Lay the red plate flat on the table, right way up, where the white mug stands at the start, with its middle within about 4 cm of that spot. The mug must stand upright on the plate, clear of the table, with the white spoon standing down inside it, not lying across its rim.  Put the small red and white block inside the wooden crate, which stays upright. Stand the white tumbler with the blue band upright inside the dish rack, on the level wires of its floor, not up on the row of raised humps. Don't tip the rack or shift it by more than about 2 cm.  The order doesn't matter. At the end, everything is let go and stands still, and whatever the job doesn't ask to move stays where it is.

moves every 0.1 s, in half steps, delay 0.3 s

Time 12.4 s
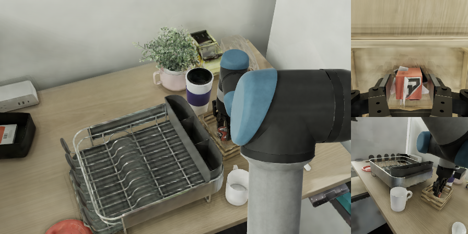C547 R540735452500600499548499412043

R504416454502500500530
R502444468500500500516
R501468480500500500506
R500482490
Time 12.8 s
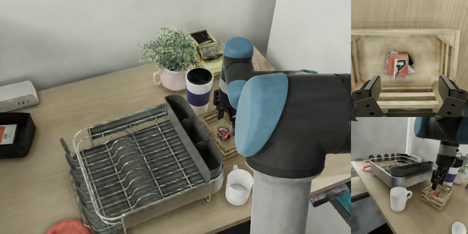C547 R541722447500600499548500412074

R500490494
R500492496
R500494498
R500496498
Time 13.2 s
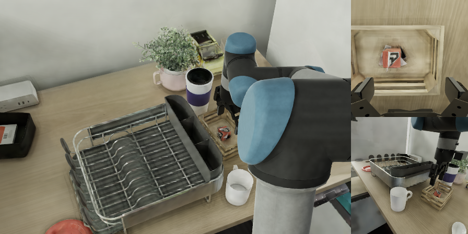C547 R541717444500600499548500412085

hold
hold
hold
hold
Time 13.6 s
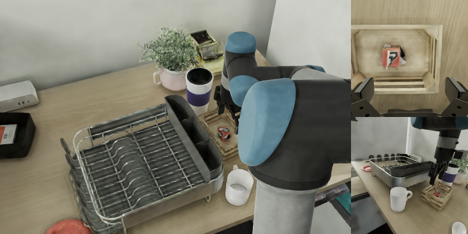C547 R541716443500600499548500412085

hold
R503498482498498502500
R513494429494496506500
R521488357489492515500
R523488285485490523500
R519494237483488529500
R511498283487490523500
R502504292487490523500
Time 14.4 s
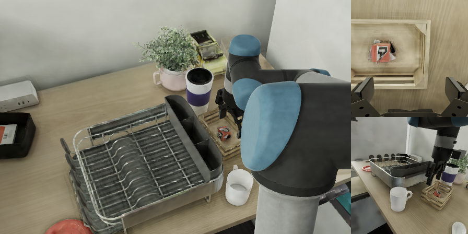C547 R542716436497600497550499413085

R496508334491492518500
R496508382493496514500
R496506424496498508500
R498504460
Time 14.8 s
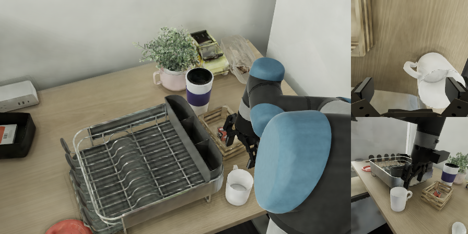C547 R544715408487599491554499416085

R499502480
R500500492
hold
hold
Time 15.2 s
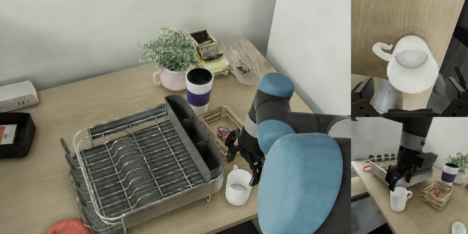C547 R543716397483598489555500416085

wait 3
R500506500496492504500
R498512498492484508500
R498520498491474512500
R498528498487468515500
R498532500489470515500
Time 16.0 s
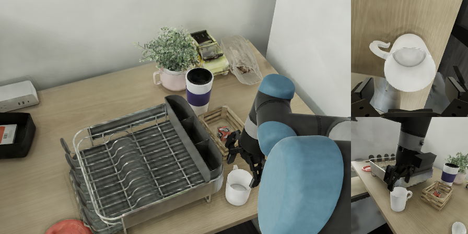C547 R543716396482598488556500417085

R500534500491476510500
R500538500494484508500
R500540500496492504500
R500544502
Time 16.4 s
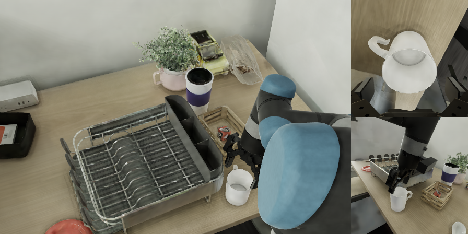C547 R543719396479596481566500425085

R500546502
R500544502
R500540500
R500534500
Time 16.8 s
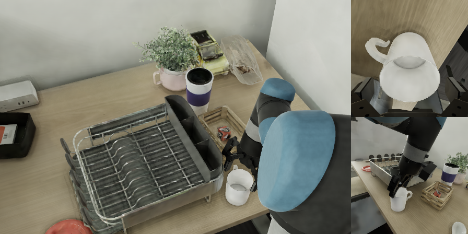C547 R543723396478595479568500427085

R500530500
R500522500
R500516500
R500510500500500500460
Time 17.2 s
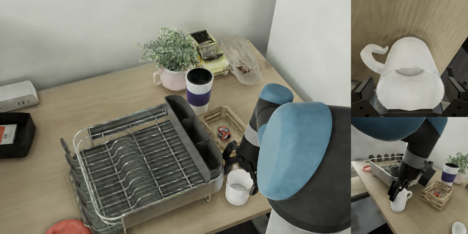C547 R543727396478595479568500427085

R500506500500500500460
R500504500500500500460
hold
R500500500500500500460
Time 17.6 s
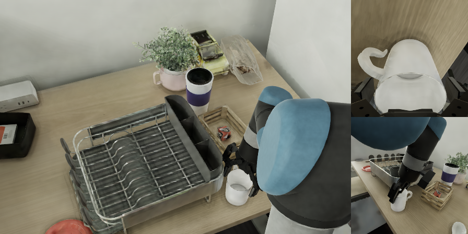C547 R543729396478595479568500427085

R500500500500500500460
R500500500500500500460
R500500500500500500460
hold
